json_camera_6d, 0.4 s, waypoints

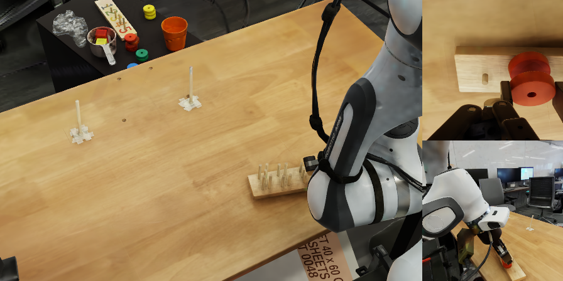R 230 56 1203, -10 27 96, -98 16 -15, 36. Camera 1003, 0 -65 -76
{"arm": {"position": [0.230, 0.056, 1.203], "rotation": [0.196, 0.950, -0.243, -0.976, 0.164, -0.146], "gripper": 0.036}}

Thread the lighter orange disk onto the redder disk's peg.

{"arm": {"position": [0.226, 0.059, 1.216], "rotation": [0.192, 0.950, -0.247, -0.976, 0.158, -0.150], "gripper": 0.000}}
